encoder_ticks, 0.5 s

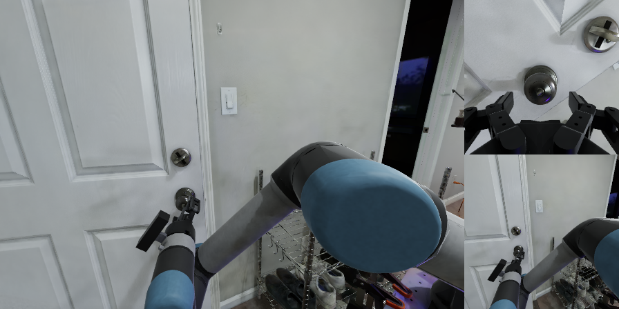R joints -132 -27 74 -228 -163 -53, 555 463 216, 90 -43 1, -27 -56 78, 75. Camera 45 625 524, 80 -54 -26, -57 -82 -3
546,1740,2888,-548,190,1445,75

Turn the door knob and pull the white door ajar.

562,1736,2893,-550,174,1443,75
